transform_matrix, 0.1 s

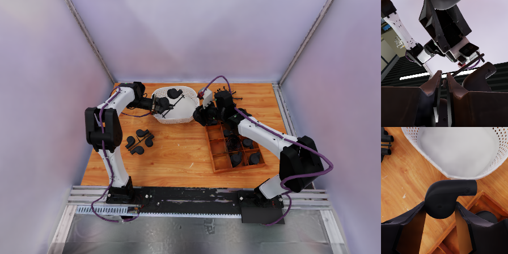R 353 -22 174, 52 70 -50, 78 -62 -6, 40. L 355 111 245, -7 -98 -20, 90 -15 40, 4. Camera -110 -2 853, 51 3 -86, 2 -100 -2
right matrix: 0.350 0.783 0.515 0.353 0.364 -0.620 0.695 -0.022 0.863 -0.056 -0.501 0.174; gripper: 0.040
left matrix: 0.420 0.905 -0.069 0.355 0.155 -0.146 -0.977 0.111 -0.894 0.400 -0.201 0.245; gripper: 0.004

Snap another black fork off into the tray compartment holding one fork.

right matrix: 0.542 0.674 0.501 0.370 0.423 -0.735 0.530 -0.049 0.726 -0.075 -0.684 0.154; gripper: 0.000
left matrix: 0.428 0.901 -0.078 0.354 0.156 -0.159 -0.975 0.108 -0.890 0.405 -0.208 0.244; gripper: 0.000
